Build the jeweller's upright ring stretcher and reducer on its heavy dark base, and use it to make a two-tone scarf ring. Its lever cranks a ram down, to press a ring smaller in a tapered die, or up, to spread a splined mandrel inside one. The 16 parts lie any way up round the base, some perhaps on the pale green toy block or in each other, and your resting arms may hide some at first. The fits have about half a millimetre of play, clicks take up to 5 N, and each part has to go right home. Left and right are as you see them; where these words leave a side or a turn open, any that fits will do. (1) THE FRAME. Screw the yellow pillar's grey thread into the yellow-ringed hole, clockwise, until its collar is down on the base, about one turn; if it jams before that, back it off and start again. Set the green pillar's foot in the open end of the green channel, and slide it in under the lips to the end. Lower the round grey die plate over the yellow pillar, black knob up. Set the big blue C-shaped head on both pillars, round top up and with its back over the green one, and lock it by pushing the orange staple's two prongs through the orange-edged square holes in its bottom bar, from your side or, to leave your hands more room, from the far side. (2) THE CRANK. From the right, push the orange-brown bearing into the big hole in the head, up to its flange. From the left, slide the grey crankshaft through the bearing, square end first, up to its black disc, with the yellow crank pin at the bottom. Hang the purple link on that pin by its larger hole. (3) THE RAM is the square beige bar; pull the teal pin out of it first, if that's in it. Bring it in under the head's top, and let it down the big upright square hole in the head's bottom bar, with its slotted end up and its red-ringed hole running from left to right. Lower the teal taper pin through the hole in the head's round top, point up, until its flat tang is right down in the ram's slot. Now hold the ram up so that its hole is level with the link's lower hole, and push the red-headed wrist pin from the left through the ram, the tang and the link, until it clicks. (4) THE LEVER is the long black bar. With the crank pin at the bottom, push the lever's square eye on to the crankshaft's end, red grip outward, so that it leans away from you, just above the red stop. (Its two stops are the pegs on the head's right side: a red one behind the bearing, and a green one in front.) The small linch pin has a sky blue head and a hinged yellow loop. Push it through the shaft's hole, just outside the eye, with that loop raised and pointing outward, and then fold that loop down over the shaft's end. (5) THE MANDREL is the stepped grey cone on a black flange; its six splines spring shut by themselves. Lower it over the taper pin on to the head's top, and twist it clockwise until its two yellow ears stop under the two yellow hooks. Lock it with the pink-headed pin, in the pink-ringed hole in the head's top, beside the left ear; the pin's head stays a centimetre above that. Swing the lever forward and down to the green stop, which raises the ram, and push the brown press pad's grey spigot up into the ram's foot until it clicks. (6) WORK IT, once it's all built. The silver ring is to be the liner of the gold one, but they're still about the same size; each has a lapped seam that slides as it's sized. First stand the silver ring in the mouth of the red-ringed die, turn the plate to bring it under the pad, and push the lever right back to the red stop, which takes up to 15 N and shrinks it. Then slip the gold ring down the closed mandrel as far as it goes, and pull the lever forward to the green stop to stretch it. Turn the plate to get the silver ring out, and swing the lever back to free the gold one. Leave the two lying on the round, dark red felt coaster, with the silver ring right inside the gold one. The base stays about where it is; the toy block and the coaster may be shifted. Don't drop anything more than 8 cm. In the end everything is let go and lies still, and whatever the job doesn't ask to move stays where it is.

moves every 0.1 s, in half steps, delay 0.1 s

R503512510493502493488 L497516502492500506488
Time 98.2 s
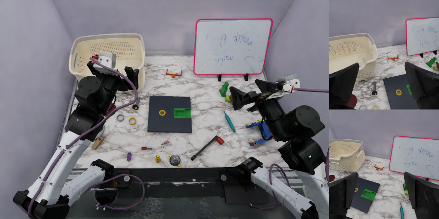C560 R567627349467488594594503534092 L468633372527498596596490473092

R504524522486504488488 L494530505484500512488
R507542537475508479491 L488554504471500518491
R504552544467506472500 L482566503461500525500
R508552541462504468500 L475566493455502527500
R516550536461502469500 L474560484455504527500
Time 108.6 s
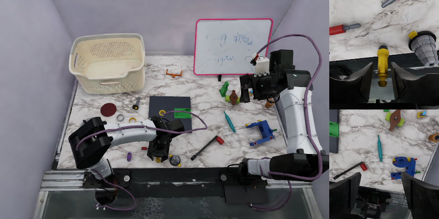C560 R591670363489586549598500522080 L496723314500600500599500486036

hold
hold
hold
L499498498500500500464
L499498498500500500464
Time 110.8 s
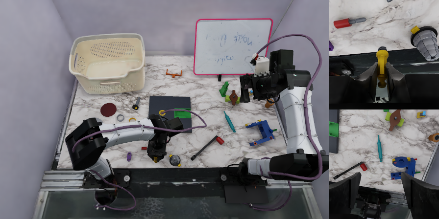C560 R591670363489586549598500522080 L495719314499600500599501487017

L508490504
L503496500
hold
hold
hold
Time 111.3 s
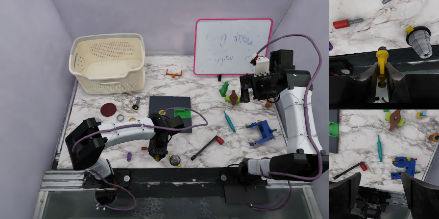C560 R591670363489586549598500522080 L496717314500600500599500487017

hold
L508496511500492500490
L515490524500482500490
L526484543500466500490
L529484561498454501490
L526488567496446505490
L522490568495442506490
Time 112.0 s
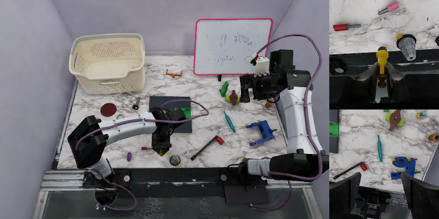C560 R591670363489586549598500522080 L502713322503600502600497505017

L517490569495442506490
L514492571497440507490
L509492575497440507490
L506494574496440508490
L502496578495440506490
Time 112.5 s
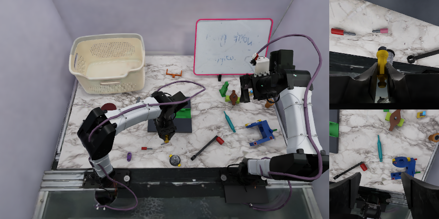C560 R591670363489586549598500522080 L506708337503600502592497538017

L500498579495440506490
L493500579495440506490
L491500580496442508490
L487500581495442506490
L484502580495440506490
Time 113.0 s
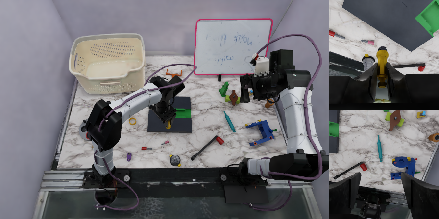C560 R591670363489586549598500522080 L507705353502600503574497567017

L478504580495440506490
L474506580495440506490
L469510581495440506490
L467512581495440506490
L468534565495450506490
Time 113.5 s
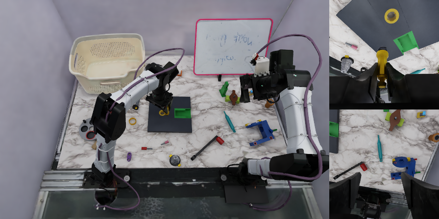C560 R591670363489586549598500522080 L504703369501600503546496589017

L472550550495460506490
L477560534495470506490
L484558526496478505490
L487560519496484505490
L488562511496490505490
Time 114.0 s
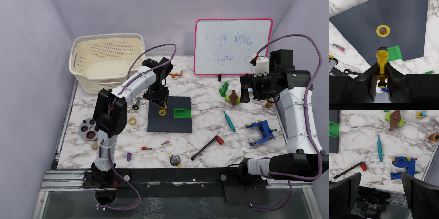C560 R591670363489586549598500522080 L501707375501600503530497595017

L487562507496494505490
L487554507496494505490
L487552507496496505490
L487550507496496505490
L486556505496496505490
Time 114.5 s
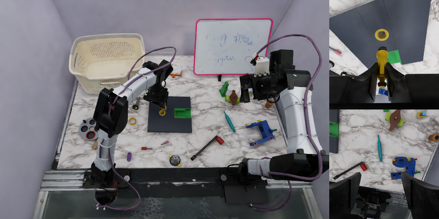C560 R591670363489586549598500522080 L502710376501600503529497596017

L487558502495496506490
L487554502495496506490
L485546503496496505490
L485540503496496505490
L486538500496496505490
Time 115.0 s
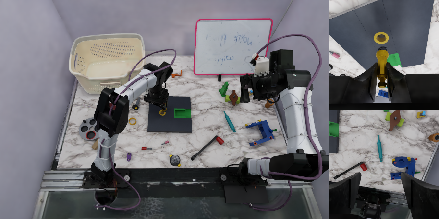C560 R591670363489586549598500522080 L502713376501600502529498596017

L487534502496496505490
L486534500496496505490
L486530500496496505490
L490522503496498505490
L495510503
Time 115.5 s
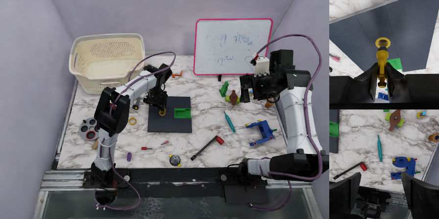C560 R591670363489586549598500522080 L500717376499600500528500596017

L498502504
L500496503
L500492503
L501492502
L501492502
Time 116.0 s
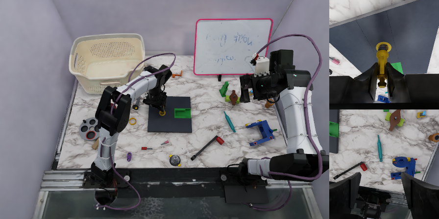C560 R591670363489586549598500522080 L500719376498600500528501596017

L501492502
L501492502
L503492500
L503492500
L501492502
L502490503502500496490
L501488504504500495490
L501488504
L500490503
L501490502
L504488502
L503490500
L503490500
L502492499
hold
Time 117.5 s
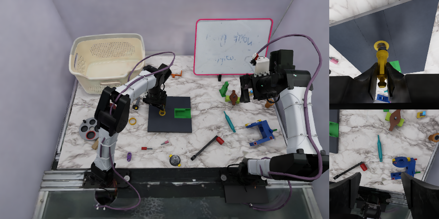C560 R591670363489586549598500522080 L500716377499600503527498596017

L498506494
L498510494
L498508494
L499506496
L500504497
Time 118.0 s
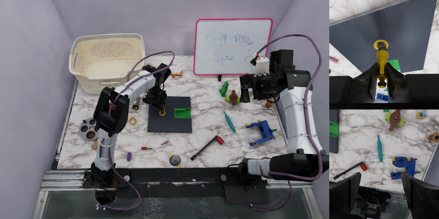C560 R591670363489586549598500522080 L500717377500600502527498596017

L500504497
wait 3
L499506498
L498510497
L498514497
L499516498
L500514500
L502514503
L501516502
L501516502
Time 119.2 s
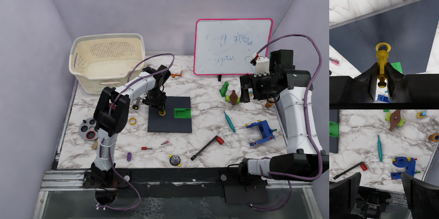C560 R591670363489586549598500522080 L499719376499600502527499596017

L501518502
L501520502
L501516502
L500514500
L500512500
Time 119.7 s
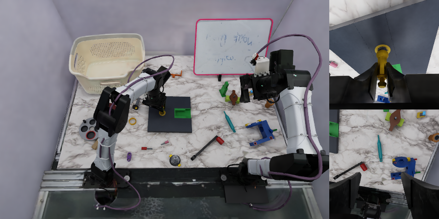C560 R591670363489586549598500522080 L499720376500600502527498596017

L500510500
L500510500
L500510500
L500510500
L500508500
L500508500
L500508500
L500508500
L500508500
L500508500
L500508500
L500508500
L500506500497534502490
L501504502497566502490
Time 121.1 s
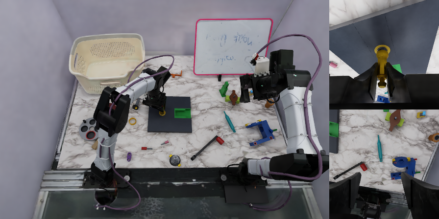C560 R591670363489586549598500522080 L499721376500600502529498596017

L503504500497596502490
L505506497497612502490
L505506497500620500490
L505506497500624500490
L503506498501624502490
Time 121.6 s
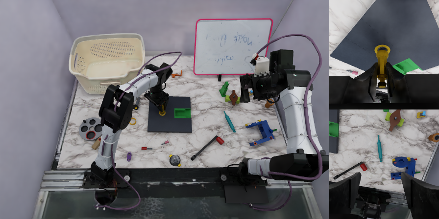C560 R591670363489586549598500522080 L500720377501600500577500564017

L503506498501624502490
L503506498504626502490
L503506498504626502490
L503506498504626502490
L504506499502626503490
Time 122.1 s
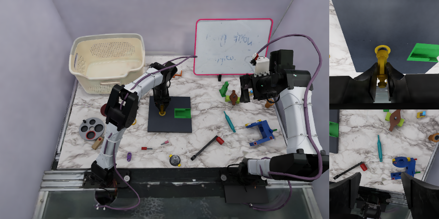C560 R591670363489586549598500522080 L501721377502600500600498498017

L503506498502628503490
L504506499502628503490
L503506498502626503490
L503506500501626502490
L503506500501626502490
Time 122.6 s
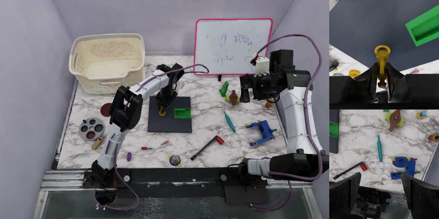C560 R591670363489586549598500522080 L501721376501600500574499433017

L503506500501626502490
L502506499501626502490
L502506499503626500490
L502506499502626499490
L503506498502626499490
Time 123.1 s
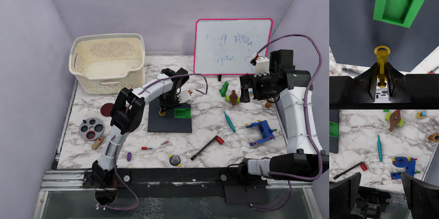C560 R591670363489586549598500522080 L502721375500600500511500401017

L505506497499626498490
L505506497499626498490
L505506497499626498490
L504506495499626498490
L502506499499626498490
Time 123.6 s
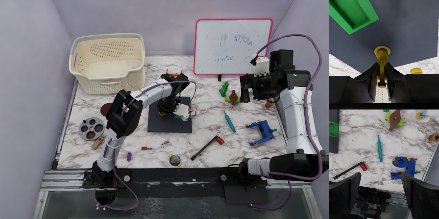C560 R591670363489586549598500522080 L501722375500600500443500418017

L500506500499626498490
L501506502499592498490
L500506500499560498490
L501504502498530497490
L500504500498516497490
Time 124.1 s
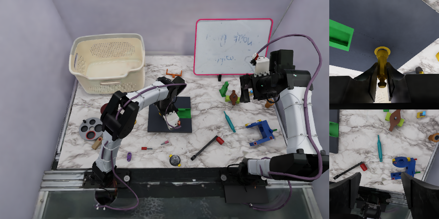C560 R591670363489586549598500522080 L501722375498600499410498456017

L500504500499510496490
L500504500499506496490
L500504500
L500504500
L500504500
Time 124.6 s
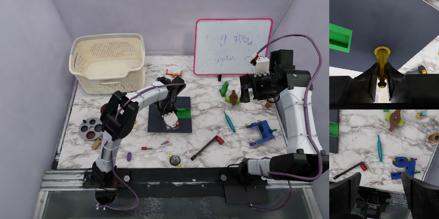C560 R591670363489586549598500522080 L501722375498600499409498459017

L500504500
L500504500
L500504500
L500504500
L500504500499502496519
L500504500499502496519
L500504500499502496518
L502492499
L504484499
L503484498
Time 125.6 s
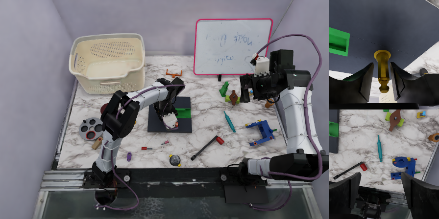C560 R591670363489586549598500522080 L500725375499600499409498460035

L503484498
L502484499
L500484500
L500484500
L500486500
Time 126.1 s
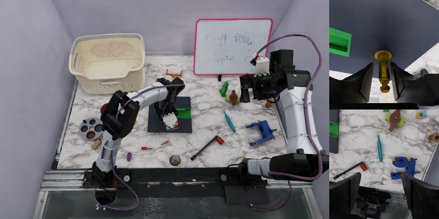C560 R591670363489586549598500522080 L501724375500600499409500460035

L499492498
L499498498
hold
hold
hold
hold
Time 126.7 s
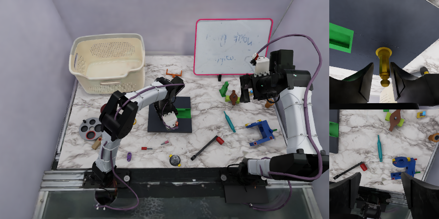C560 R591670363489586549598500522080 L501722375501600499409500460035

hold
hold
hold
L500498500500460503500
L500496497501420504500
L501496502501384504500
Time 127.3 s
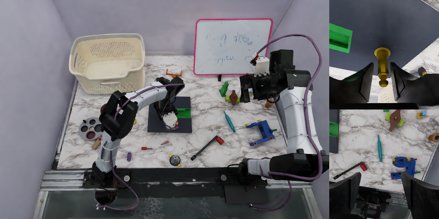C560 R591670363489586549598500522080 L500721375500600499414500450035

L501504504500364503500
L496514501498354504500
L495516496496350505500
L499512496496350505500
L497510500498348504500
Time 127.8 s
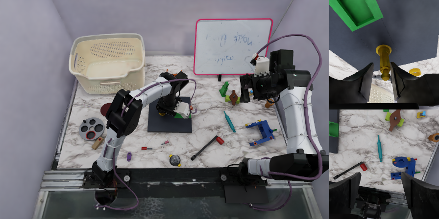C560 R591670363489586549598500522080 L502721376501600499475500403035

L494510502498346504500
L491510501498346504500
L495510503498346504500
L498512504500346503500
L501512504500346503500
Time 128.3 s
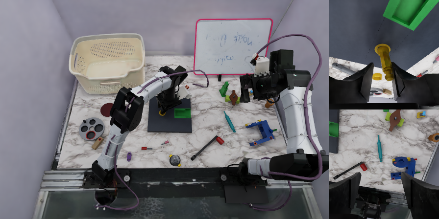C560 R591670363489586549598500522080 L501720376501600499558498419035

L502512506500346503500
L504512509501346502500
L505514511501348502500
L504514509501348502500
L503512508501348502500
